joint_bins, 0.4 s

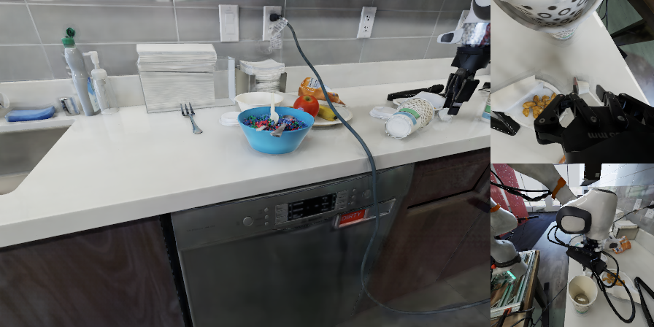R joints -44 7 19 -136 -2 142 -59, 449 -213 37, -2 2 -100, -57 82 3, 48. Camera 197 662 248, 73 -46 -50, -54 -84 0

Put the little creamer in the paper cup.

128 128 128 128 129 128 127 139
